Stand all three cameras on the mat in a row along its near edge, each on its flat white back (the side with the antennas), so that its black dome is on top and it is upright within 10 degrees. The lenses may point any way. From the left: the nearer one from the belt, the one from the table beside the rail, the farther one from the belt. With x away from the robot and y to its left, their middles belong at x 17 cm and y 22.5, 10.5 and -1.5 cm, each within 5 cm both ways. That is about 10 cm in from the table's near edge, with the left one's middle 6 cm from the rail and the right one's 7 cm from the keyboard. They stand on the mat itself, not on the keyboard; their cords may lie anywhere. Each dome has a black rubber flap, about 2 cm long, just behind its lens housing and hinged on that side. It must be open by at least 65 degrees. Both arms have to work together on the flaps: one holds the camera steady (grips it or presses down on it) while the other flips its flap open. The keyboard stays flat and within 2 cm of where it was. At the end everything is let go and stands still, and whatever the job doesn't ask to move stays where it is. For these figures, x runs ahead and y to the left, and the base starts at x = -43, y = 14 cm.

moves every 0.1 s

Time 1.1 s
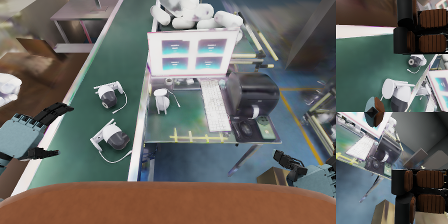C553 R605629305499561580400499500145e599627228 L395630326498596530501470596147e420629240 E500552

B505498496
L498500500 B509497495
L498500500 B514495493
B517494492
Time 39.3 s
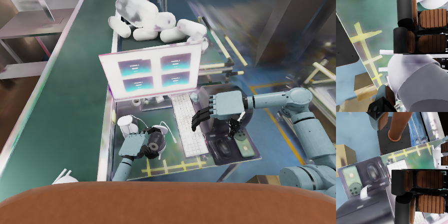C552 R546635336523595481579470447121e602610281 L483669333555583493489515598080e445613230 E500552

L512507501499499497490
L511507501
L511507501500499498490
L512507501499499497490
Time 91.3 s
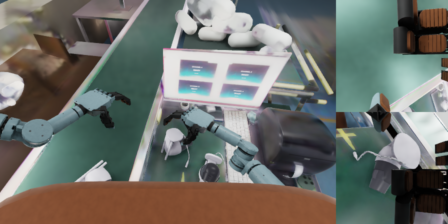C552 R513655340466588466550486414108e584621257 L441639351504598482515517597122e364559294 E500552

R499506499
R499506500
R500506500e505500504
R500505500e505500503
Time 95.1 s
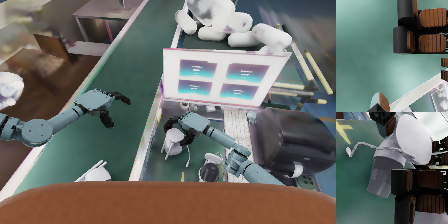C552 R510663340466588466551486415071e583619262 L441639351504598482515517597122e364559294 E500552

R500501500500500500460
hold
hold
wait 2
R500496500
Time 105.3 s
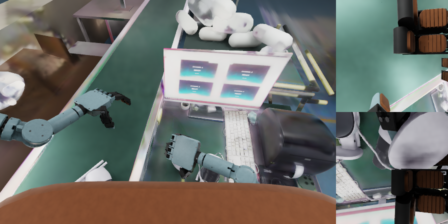C552 R516666322541583537566501425025e588625234 L441639352504598482515517597122e364559294 E500552

R500501503497502502490
R500501503498502502490e504501506
R500501502498502502490e505501506
hold
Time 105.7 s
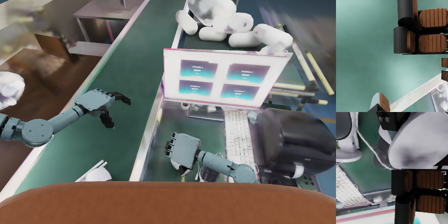C552 R516666322540585533564500423025e589625235 L441639352504598482515517597122e364559294 E500552

R500501502498501501490
R500501502497501502490
R500501503498501502490
R500501503498502501490
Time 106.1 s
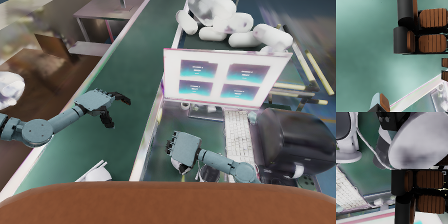C552 R516667323539587530563499422025e589625237 L441639352504598482515517597122e364559294 E500552

R500501502497502501490
R500500502498501502490
R500501503498502502490
R500501502498502501490
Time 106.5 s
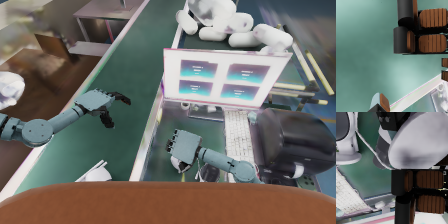C552 R516667324538589526561498421025e588625237 L441639352504598482515517597122e364559294 E500552

Re504501504
Re505501503
hold
hold
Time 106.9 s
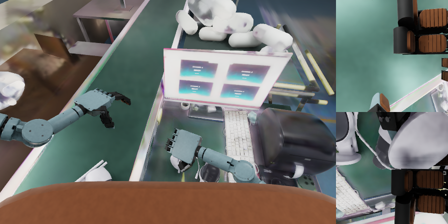C552 R516667324537589525560497420025e589625238 L441639352504598482515517597122e364559294 E500552

hold
R500501500
R500502500499500501490
R500503500
R500503500
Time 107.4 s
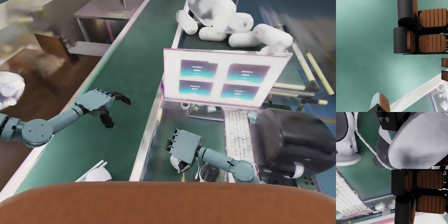C552 R516667324537590525560497420025e589625238 L441639352504598482515517597122e364559294 E500552

R500503500
R500503500499500501490
R500502500
R500502500
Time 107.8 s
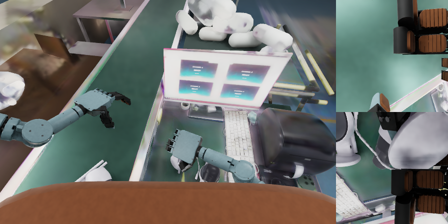C552 R516668325536590524560497420025e589625238 L441639352504598482515517597122e364559294 E500552

R500503500
R501503500
R500503499
R500503500
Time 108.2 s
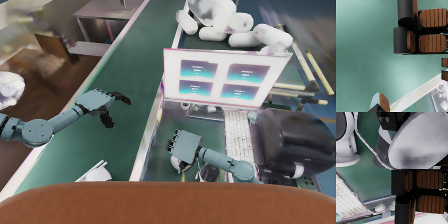C552 R516669325536590524560497420025e589625238 L441639352504598482515517597122e364559294 E500552

R500500500
R500500500
hold
R501500500
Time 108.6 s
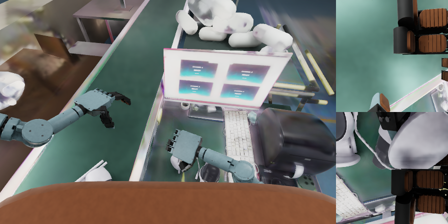C552 R516669325536590524560497420025e589625238 L441639352504598482515517597122e364559294 E500552

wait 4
R500500500500500500514
R500501500
R500500500500500500513
R500500501
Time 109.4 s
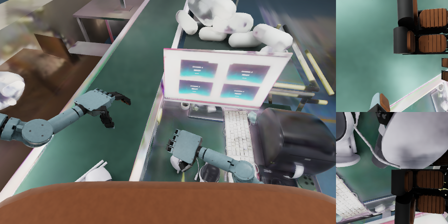C552 R516669325536590524560498420032e589625238 L441639352504598482515517597122e364559294 E500552

R500498503500500500518
R500496503500500500518
R500500500500500500508
R500500500
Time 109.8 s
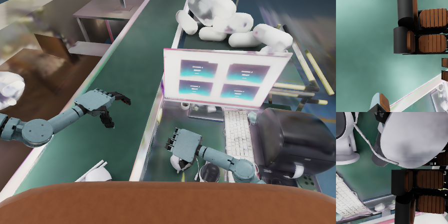C552 R516668326536590524560498420047e589625239 L441639352504598482515517597122e364559294 E500552

hold
hold
hold
hold
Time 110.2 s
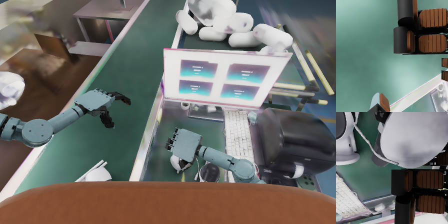C552 R516668326536590524560497420047e589625239 L441639352504598482515517597122e364559294 E500552

R501499498500500500516
R502498495500500500516
R503496493500500500531
R503495492500500500525
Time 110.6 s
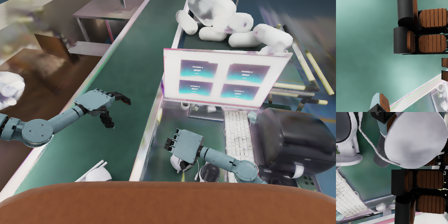C552 R517666324535590524560497420079e590625238 L441639352504598482515517597122e364559294 E500552

R503495494501500500534
R503495495500500500525
R503494497495500505511
R503493500492500510500
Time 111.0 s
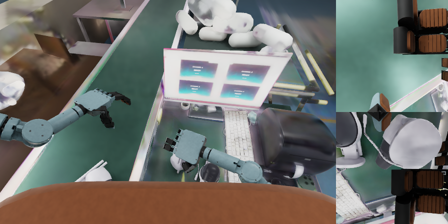C552 R518663321530593520560497420107e592626237 L441639352504598482515517597122e364559294 E500552

R504493501491500511500
R504494500491500511500
R504494501491500511500
R504495501490500511500
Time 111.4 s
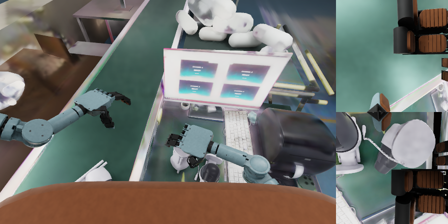C552 R519660321514599506561496421107e594626239 L441639352504598482515517597122e364559294 E500552

R504496501491500512500
R503497501491500512500
R502497501490500511500
R503498502490500511500
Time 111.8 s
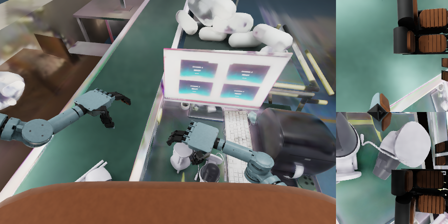C552 R521659322496600491562496422107e594626242 L441639352504598482515517597122e364559294 E500552

R503499502490500512500
R502499502491501512500
R502499501491501511500
R502499501490500511500
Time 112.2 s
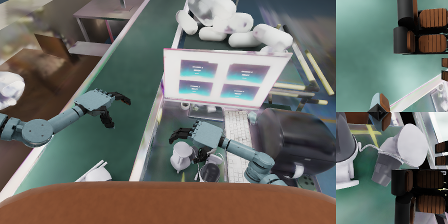C552 R522659322481596479562495422108e594626245 L442639352504598482515517597122e364559294 E500552

R501500502495500506500
R501500502495500506500
R502499500492500510500
R502500501494500507500
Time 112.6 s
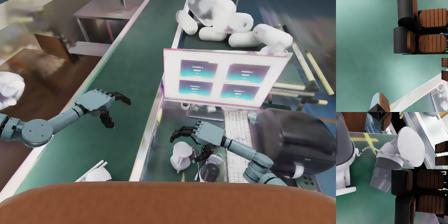C552 R522658322468589468563495423108e594625249 L442639352504598482515517597122e364559294 E500552

hold
hold
hold
hold
R499503500
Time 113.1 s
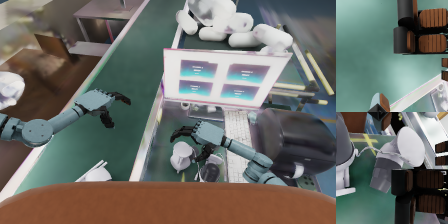C552 R522659322467589467563495423108e594625249 L442639352504598482515517597122e364559294 E500552

R498505499
R499505498500500501500
R499505498
R499505499499500501500
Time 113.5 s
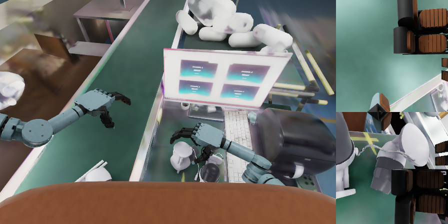C552 R522661322467588467563495423108e594625250 L442639352504598482515517597122e364559294 E500552

R499503500
R499503500
R499503499
R499503499
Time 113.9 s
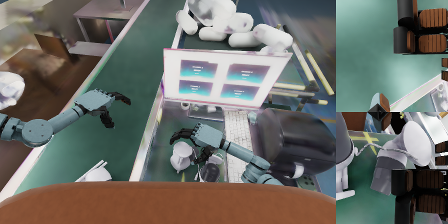C552 R522662322466588467563495423108e593625250 L442639352504598482515517597122e364559294 E500552

R499503499
R499502499
hold
R499501500500500501477
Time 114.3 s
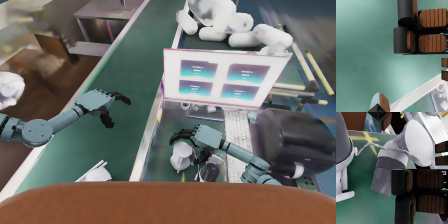C552 R521663321466588467563495423100e593625250 L442639352504598482515517597122e364559294 E500552

R499501501500500501477
R498501501
R498501501
R498501501
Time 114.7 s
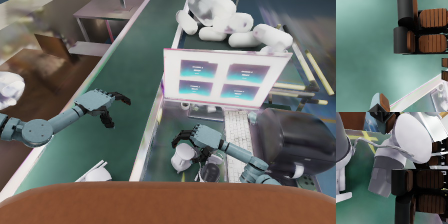C552 R521663322465588467563496423083e593624251 L442639352504598482515517597122e364559294 E500552

R498501501500500500480
R498501501500500500480
R498501501
R498501502
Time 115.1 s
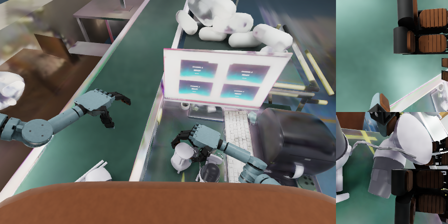C552 R520663322465588467564496423071e592624252 L442639352504598482515517597122e364559294 E500552

R498501501
R499500501500500500460
R500500501500500500460
R500500500500500500460
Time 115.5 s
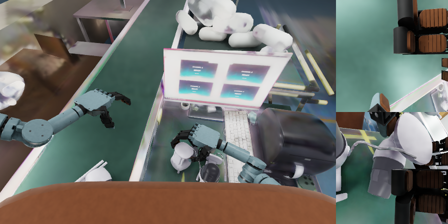C552 R519664322465588467564496423070e592624252 L442639352504598482515517597122e364559294 E500552

R500500500500500500460
R500500500500500500460
hold
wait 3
R500497500
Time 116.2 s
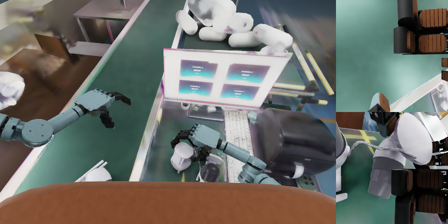C552 R519663322465588467563496423070e592624252 L442639352504598482515517597122e364559294 E500552

R501493500
R502492502503499498490
R504494505506497496490
R506495507507496494490
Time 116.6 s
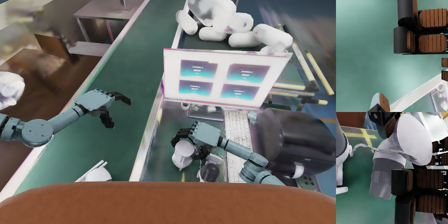C552 R520661323470591471566497424069e593624253 L442639352504598482515517597122e364559294 E500552

R506496507507496493490
R504497505505497496490
R504498505505497496490
R504498506506496495490
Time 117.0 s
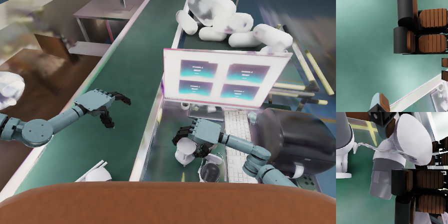C552 R522659326479595478569499428069e595623256 L442639352504598482515517597122e364559294 E500552

R504498505505497495490
R504498505505497496490
R504499505505497496490
R504499505504497496490
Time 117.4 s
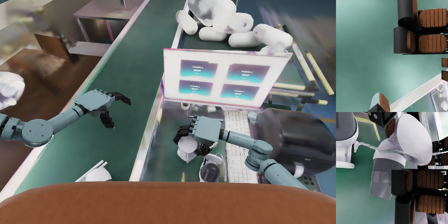C552 R523659328485597483572499431069e597622258 L442639352504598482515517597122e364559294 E500552

R503500504504498497490
R503500503504498497490
R503500503503498497490
R503500504503498497490
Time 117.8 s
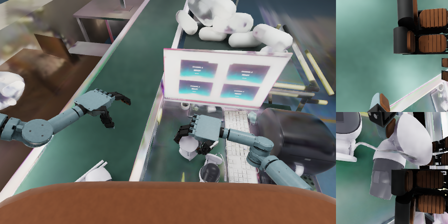C552 R525659329490599488574499433069e598622260 L442639352504598482515517597122e364559294 E500552

R502500503502498498490
R502500502502499498490
R502500502502499498490
R501500501502499499490
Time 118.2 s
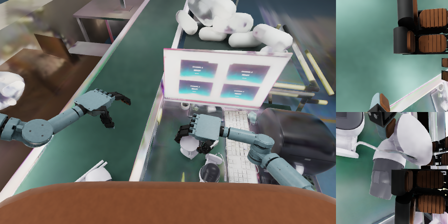C552 R526659330493599490576499435068e598621262 L442639352504598482515517597122e364559294 E500552

R501500502502499499490
R501501502502499498490
R501501502502499498490
R502500502502499498490
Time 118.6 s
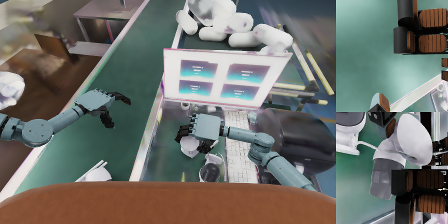C552 R526659331496600494577499436068e599621262 L442639352504598482515517597122e364559294 E500552

R502500502
R501500502502499499490
R501500501502498498490
R502500501502498498490
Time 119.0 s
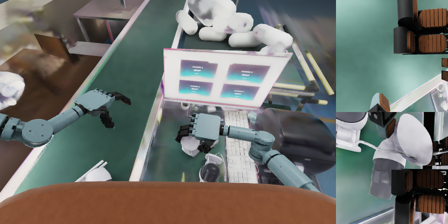C552 R527659331499600497578499437068e599620263 L442639352504598482515517597122e364559294 E500552

R502501502
hold
hold
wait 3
R499500500501501499490
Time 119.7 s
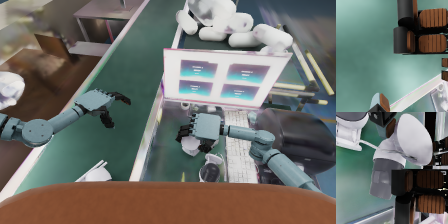C552 R527659332500600498578499438068e599620264 L442639352504598482515517597122e364559294 E500552

R499501499502501498490
R498502498502501499490
R498502499501502499490
R498502499501503499490
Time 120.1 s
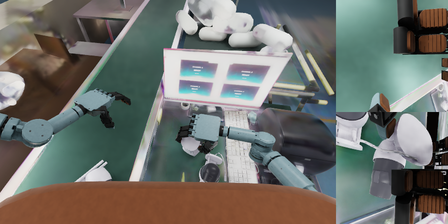C552 R527660332502600500577499436068e599621261 L442639352504598482515517597122e364559294 E500552

R498501499502503499490
R499501498
R499502499
R499502500501501499490
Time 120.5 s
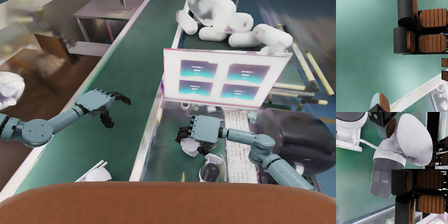C552 R527661331502600501575499434068e599622259 L442639352504598482515517597122e364559294 E500552

R499502500
R499502499
R500502500
hold
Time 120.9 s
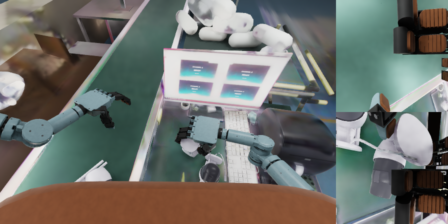C552 R526662331503600501575499434068e599622259 L442639352504598482515517597122e364559294 E500552

R500501500
R499502500
hold
R500502500
